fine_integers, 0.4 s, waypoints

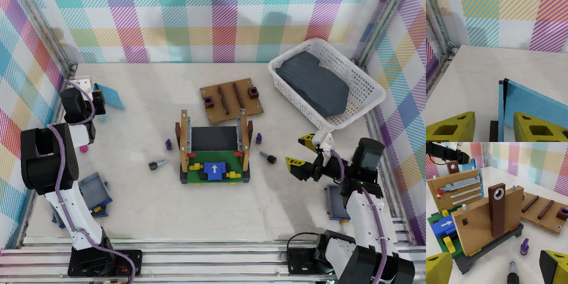R 259 -226 189, 58 79 -21, 80 -59 0, 68. L 529 409 112, 92 11 -37, 12 -99 -1, 30. Camera -159 -6 967, 50 1 -87, -1 -100 -1
25897,-22640,18941,-18617,-9406,-14990,6825,52943,40877,11198,-25360,-1445,-17183,3003

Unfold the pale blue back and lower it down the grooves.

25885,-22617,18941,-18612,-9408,-14990,6954,52988,40549,11053,-25526,-1364,-17268,2976
